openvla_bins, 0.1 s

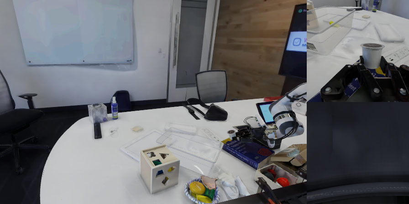R 496 214 1093, -91 21 35, 27 -36 90, 39. Camera 661, 3 -94 -35

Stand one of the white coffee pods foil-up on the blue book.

128 128 128 128 128 128 0
